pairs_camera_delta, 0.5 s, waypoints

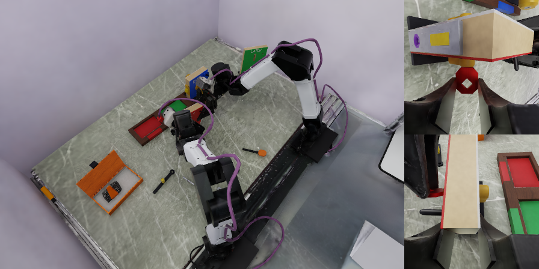R -24 -79 1057, -72 65 -24, -68 -60 42, 30. L -27 -19 1009, -6 -31 95, 57 -79 -23, 32. Camera 939, 0 -54 -84

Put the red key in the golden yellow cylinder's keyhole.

R: position x=+0 y=+0 z=+0 rotation rx=+0.1 ry=+0.4 rz=+0.4 grip=-30 | L: position x=+3 y=+2 z=-1 rotation rx=+0.1 ry=+0.8 rz=+0.6 grip=-10
